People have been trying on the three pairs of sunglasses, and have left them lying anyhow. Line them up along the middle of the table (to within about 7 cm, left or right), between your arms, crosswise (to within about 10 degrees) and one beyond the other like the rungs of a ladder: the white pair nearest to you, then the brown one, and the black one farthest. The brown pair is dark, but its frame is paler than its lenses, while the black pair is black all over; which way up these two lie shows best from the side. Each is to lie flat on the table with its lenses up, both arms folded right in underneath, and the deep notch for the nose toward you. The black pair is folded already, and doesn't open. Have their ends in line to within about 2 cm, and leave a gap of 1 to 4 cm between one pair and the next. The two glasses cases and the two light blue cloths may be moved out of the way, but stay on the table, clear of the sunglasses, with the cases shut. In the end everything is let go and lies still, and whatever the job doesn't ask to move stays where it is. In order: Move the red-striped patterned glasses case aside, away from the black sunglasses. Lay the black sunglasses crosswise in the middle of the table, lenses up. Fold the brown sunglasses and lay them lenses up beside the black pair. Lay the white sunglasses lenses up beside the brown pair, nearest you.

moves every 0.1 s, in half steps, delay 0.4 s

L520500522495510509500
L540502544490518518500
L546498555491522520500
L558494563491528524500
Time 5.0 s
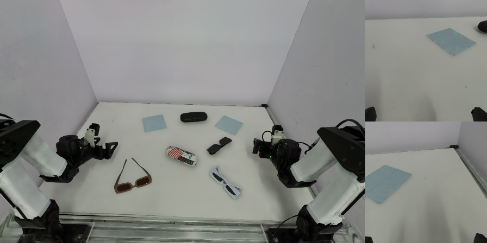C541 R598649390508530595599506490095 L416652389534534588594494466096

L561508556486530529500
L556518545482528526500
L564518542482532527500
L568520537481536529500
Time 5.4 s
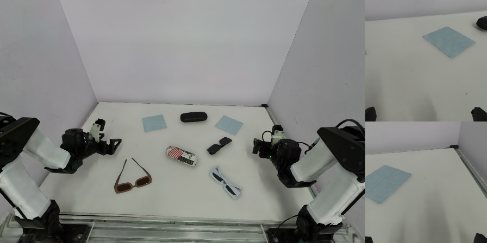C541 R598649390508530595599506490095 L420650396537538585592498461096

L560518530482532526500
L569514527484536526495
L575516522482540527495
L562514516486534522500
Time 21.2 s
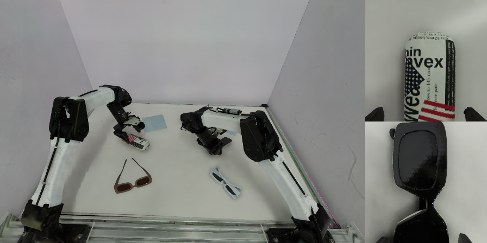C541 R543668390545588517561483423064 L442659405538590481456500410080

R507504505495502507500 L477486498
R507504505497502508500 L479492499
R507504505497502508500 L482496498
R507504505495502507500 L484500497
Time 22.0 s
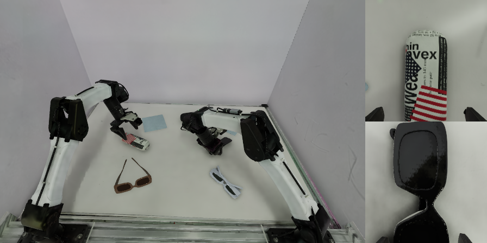C541 R543668390545588517561484423064 L439654405538590480456499410080

R502502494 L491502501
R500502494 L496502501
R500502494
R500502494
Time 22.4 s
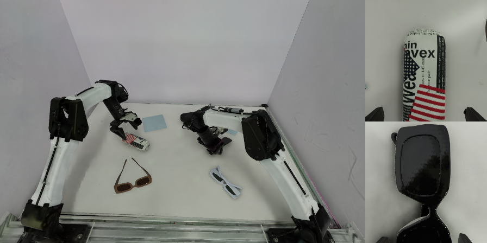C541 R543668392543589517561485422064 L438655405538590479455498410080

R500502494
R500502494
R500502494
R500502494
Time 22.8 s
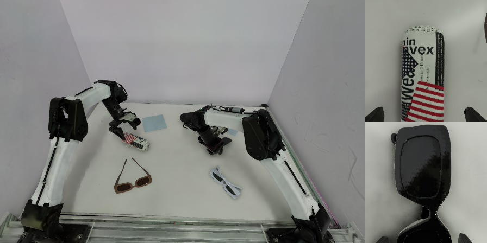C541 R543668392542589517561486422064 L438655405538590479455498411080

R500502494
R500502494496498499474
R500502494496500499474
R502500494499498497483
R503500499499500497493
R503500499499500497493
R503500499501500498493
R502480501 L512492472499490508500
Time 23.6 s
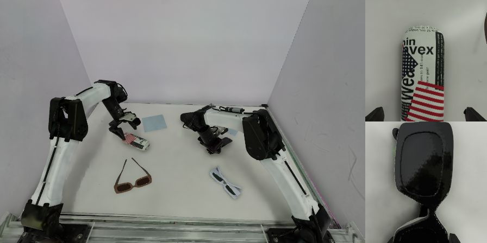C541 R543668391541590516561485422045 L438655405538590479455498411080

R501462503 L521484446497478516500
R501456503 L523480442496474518500
R491440507504488501490 L535452449506468519491
R480430514507478505490 L541442457512462519491
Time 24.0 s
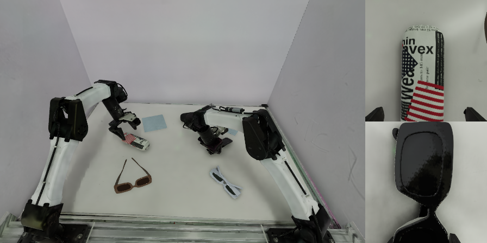C541 R543668391542590515561484422046 L437655405538590479455498411080

R478432515509476505490 L528454457509464516494
R471432517512468508490 L529460453506460519495
R464434519513460511490 L531464449506456519495
R462444518513460511490 L525470454504460518500
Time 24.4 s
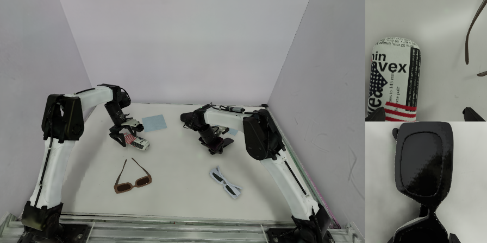C541 R545666389544589512562479424046 L440655394531592475464487408075

R455454520512456513490 L530464445504460518495
R451462523514452514490 L530460445504458518495
R454466522514458514490 L523468449503460516500
R450464522516456514490 L527466442502458518494
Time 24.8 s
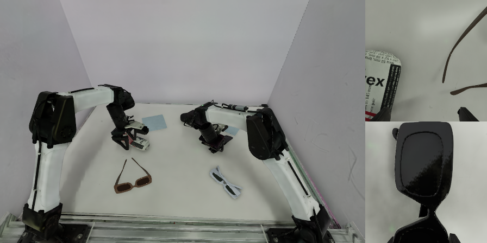C541 R544662388541590515573477435046 L445651382523595477482481403067

R444458527517454517490 L527466437502456520495
R449460524515458516490 L522472444502460518500
R446460526515456516490 L523468434500460519495
R444460527515452518490 L522468427498456523495
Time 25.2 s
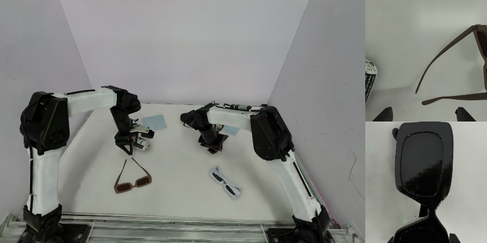C541 R542662388537591520583477449046 L449648374517596479496479402062

R446462526517458517490 L513472434497460520500
R443460524517456519490 L517470423496458522495
R438458525517452519490 L515468421496454522495
R442458526517458519490 L510470431497458520500
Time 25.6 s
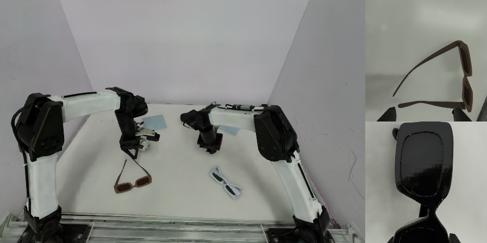C541 R539661388531592524591478466045 L454645366511597481513479403055

R440456525517454519490 L503476450499470515500
R436456526517448519490 L492482474501478509500
R432456523516442521490 L487486489503484503500
R428454523516438521490 L489488494504490501500
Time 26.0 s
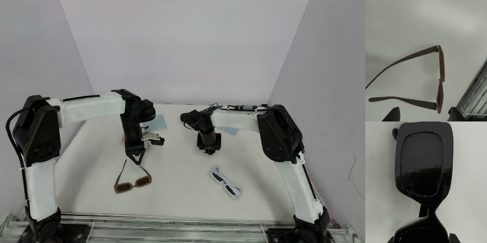C541 R536662387523593528597480485045 L459642356504598479530479407049

R426454523517436523490 L491488495504492499500
R424452524517434523490 L491488495504494499500
R426452524517434523490 L492488497504496499500
R423450526517434523490 L496492499
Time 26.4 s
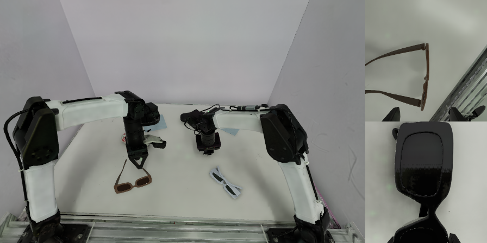C541 R533662387514595529598483507045 L460641351500598478539480410049

R425450526517434525490
R429450526517436525490 L498504499
R432448525515436524490 L500504500
R430448524517436525490
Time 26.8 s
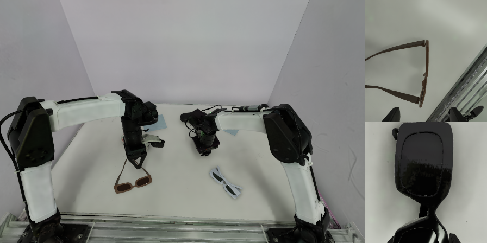C541 R528663386502596529593488535045 L459639351501598480541481411049

R433448527517436525490
R432446531517436525490
R432446535517436525490
R430448537517436525490
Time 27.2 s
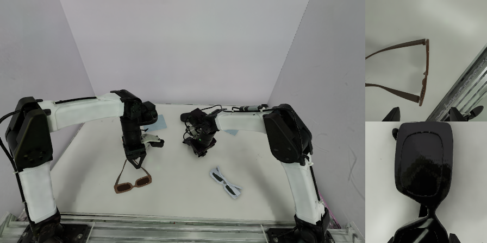C541 R522663384489596524578494562045 L459639350501598480541481411049

R434462530513436522490
R440480519509436518490
R453486517507454515490
R456482516507456515490
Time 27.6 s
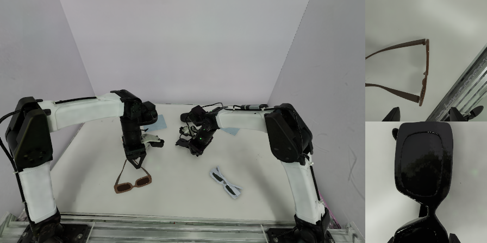C541 R516660384477595519558497582045 L459639350501598480541481411049

R458476517507460515490
R454472522509460518490
R454476522509460518490
R458480517507460517490
